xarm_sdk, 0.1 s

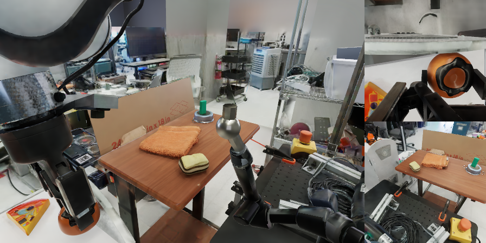R 444 520 124, -20 -9 -98, -98 0 20, 60. Camera 157 597 392, 60 -69 -40, -76 -65 0
arm.set_servo_cartesian([444.2, 520.1, 124.3, 168.3, -5.2, -88.8])
arm.set_gripper_position(580)

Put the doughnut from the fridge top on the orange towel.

arm.set_servo_cartesian([441.3, 533.8, 174.9, 167.5, -5.0, -89.0])
arm.set_gripper_position(196)
